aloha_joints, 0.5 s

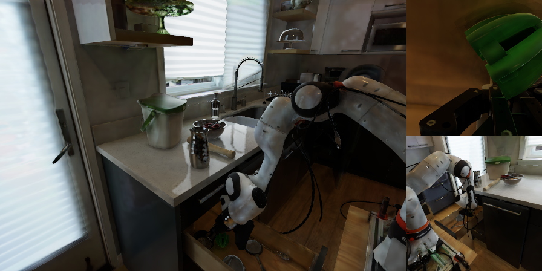R joints -12 62 23 -105 -156 158 135, 583 159 -292, 56 12 -82, -20 98 1, 8. Camera 170 666 428, 62 -70 -36, -75 -66 1
[-0.216, 1.082, 0.394, -1.826, -2.716, 2.762, 2.357, 0.09]

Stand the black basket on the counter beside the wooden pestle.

[-0.234, 0.714, 0.473, -2.231, -2.426, 2.625, 2.428, 0.00]
